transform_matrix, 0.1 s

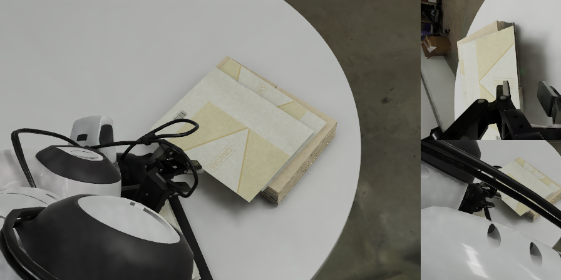R 541 155 96, 24 -75 -61, -32 53 -79, 38. Camera 1 217 1032, 54 -9 -84, -17 -98 0
matrix: -0.916 -0.317 0.244 0.541 -0.385 0.531 -0.754 0.155 0.110 -0.786 -0.609 0.096; gripper: 0.038

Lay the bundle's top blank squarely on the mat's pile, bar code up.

matrix: -0.778 -0.319 0.541 0.563 -0.628 0.386 -0.676 0.161 0.007 -0.866 -0.501 0.090; gripper: 0.034
